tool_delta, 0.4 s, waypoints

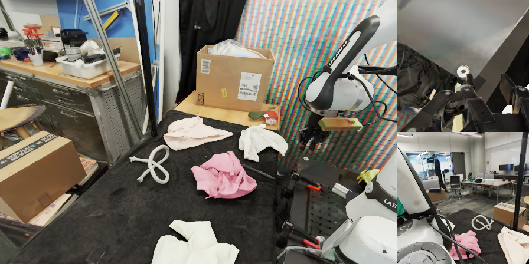R 477 498 634, -3 100 -3, -99 -3 -14, 34. Camera 540, 2 56 83, 100 -4 0

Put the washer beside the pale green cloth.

R495473544503498496501
